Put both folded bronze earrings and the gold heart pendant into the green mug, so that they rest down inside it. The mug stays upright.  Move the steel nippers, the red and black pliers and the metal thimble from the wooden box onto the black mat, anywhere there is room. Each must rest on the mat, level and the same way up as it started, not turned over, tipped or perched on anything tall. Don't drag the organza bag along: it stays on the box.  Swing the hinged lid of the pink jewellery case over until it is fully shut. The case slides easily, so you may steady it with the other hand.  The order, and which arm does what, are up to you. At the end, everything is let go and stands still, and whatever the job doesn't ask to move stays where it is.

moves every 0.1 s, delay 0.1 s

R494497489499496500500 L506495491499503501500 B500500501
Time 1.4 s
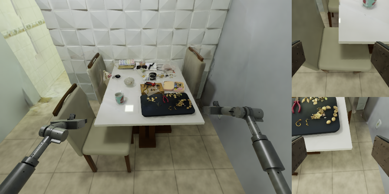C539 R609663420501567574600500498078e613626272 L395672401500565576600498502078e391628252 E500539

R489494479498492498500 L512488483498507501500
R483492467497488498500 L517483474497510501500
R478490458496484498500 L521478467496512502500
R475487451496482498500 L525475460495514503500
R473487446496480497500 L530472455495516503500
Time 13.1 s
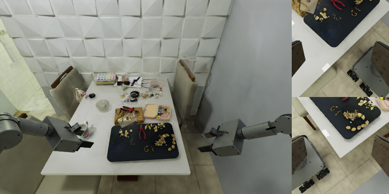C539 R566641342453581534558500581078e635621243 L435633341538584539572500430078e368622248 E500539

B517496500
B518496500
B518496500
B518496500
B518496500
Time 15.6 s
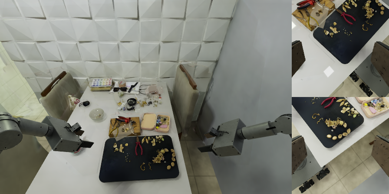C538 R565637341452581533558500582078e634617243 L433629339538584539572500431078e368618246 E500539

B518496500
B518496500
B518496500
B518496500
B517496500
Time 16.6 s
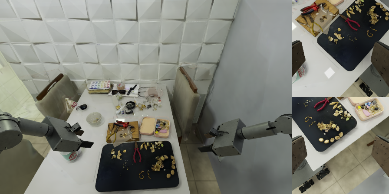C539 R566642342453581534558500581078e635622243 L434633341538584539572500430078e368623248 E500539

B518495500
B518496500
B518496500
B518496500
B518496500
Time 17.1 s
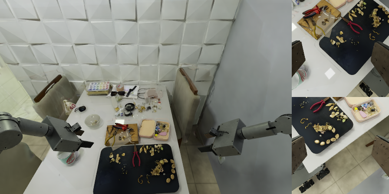C538 R565638343453581534558500581078e634617244 L434629342538584539572500430078e368618249 E500539

B517496500
B517496500
B517496500
B518496500
B518496500
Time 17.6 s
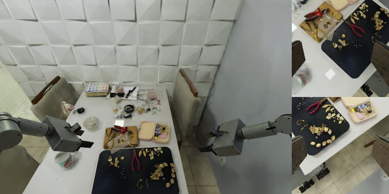C539 R563644343453581534558500581078e631624244 L431635342538584539572500430078e365624249 E500539

B518496500
B518496500
B518496500
B518496500
B518496500
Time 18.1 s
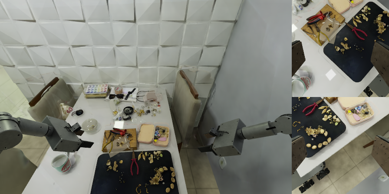C539 R566644341453581534558500581078e634624241 L434635340538584539572500430078e368625247 E500539

B517496500
B513496500
B508497500
hold
hold
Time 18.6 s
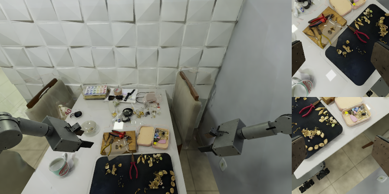C539 R565642341452581533557500582078e635622243 L434633340538584539572500431078e369623246 E500540

hold
E500562
E500562
E500522
hold
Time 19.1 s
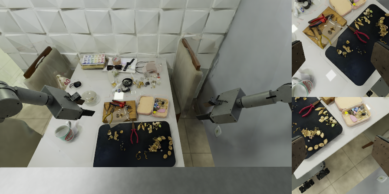C551 R568641341452581533557500582078e638622243 L436632339538584540572500431078e372622245 E500551

hold
R500507500e500507501 L500507500e500507501
R500514500e500514501 L500514500e500514501
R500518500e500518501 L500518500e500518501
R500518500e500518501 L500518500e501518501
R500518500e500517501 L500518500e501517501
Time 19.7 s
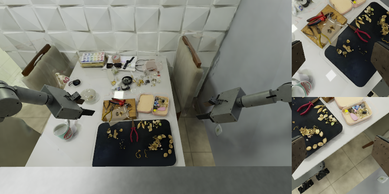C551 R567640343453581534558500581078e636620244 L436631342538584539572500430078e370621249 E500551

R500518500e499517501 L500518500e500517500
R500518500e499517501 L500518500e500517501
R500518500e500517501 L500518500e500517501
R500518500e500517501 L500518500e501517500
R500517500e499517501 L500518500e501517501
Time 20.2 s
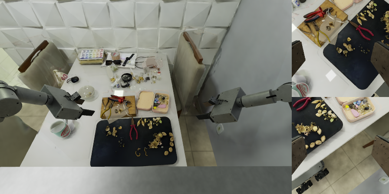C551 R557640337453582534558500581078e626620238 L426631337538584539571500430078e359621244 E500551

R500517500e499517501 L500517500e500517501
R500518500e500517501 L500518500e500517501
R500518500e500517501 L500518500e501517500
R500518500e499518501 L500518500e501518500
R500518500e499518501 L500518500e500517501
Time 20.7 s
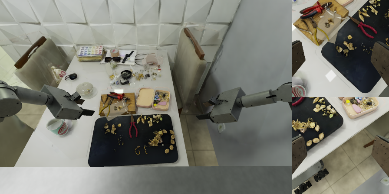C552 R565644342452582533557500582078e635624244 L433636340538584539572500431078e368625246 E500551

R500518500e500517501 L500517500e500517501
R500517500e500517501 L500517500e501517500
R500512500e500511501 L500512500e501511500
R500506500e500506501 L500506500e500505500
R500503500e500504502 L500503500e500503501
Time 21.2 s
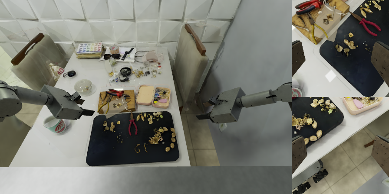C551 R563640340453582534558500581078e631620240 L431632340539584539571500430078e364621247 E500551

R500503500e500505502 L500503500e500504502
R500503500e500506503 L500503500e500505503
R500504500e500504502 L500504500e500504501
R500503500e500503502 L500503500e500503501
R500503500e500504502 L500503500e500504502
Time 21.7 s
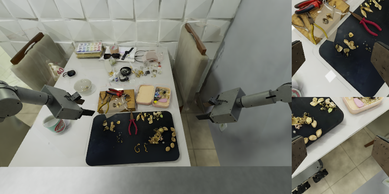C551 R567638339453582533558500582078e636617241 L436629338538584539572500430078e370618245 E500551

R500502500e500505503 L500503500e500505503
R500503500e500506503 L500503500e500506504
R500504500e500505502 L500503500e501505502
R500503500e500503501 L500502500e500503501
R500503500e500504502 L500503500e500504502
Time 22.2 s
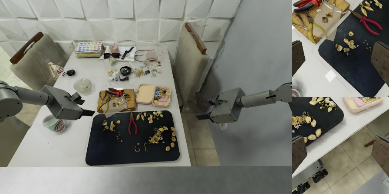C551 R567638340453582534558500582078e636617241 L435629338538584539572500430078e370618245 E500551

R500502500e500505503 L500503500e500505503
R500503500e500506504 L500503500e500506504
R501504500e500504502 L500504500e500504502
Re500502501 Le500502501
Re500502502 Le500502502
